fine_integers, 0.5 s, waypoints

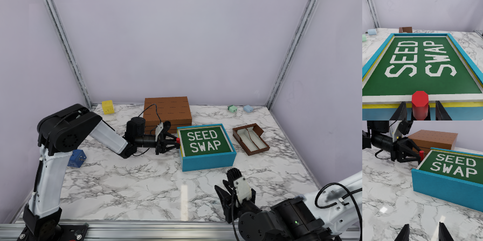R 105 -135 142, 84 47 -28, 49 -87 -1, 29. L 342 14 92, 13 -97 -18, -99 -13 1, 33. Camera -180 1 658, 76 -1 -64, 0 -100 1
10517,-13455,14184,-22161,-5768,-16651,2914,34239,1407,9208,14543,-12584,11975,3314

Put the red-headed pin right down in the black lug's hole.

10517,-13472,14165,-22153,-5757,-16648,2962,34310,1345,15404,14000,-12620,12633,3420
